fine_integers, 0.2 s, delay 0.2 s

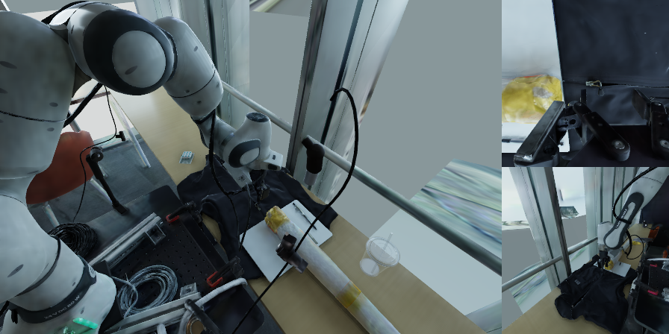R 568 80 96, -3 -1 -100, 7 100 -2, 62. Camera 210 -383 804, 43 58 -69, 81 -59 0
56805,8001,9646,-1026,-31088,218,6174

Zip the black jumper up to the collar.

57298,7245,9245,-775,-31362,5,6179
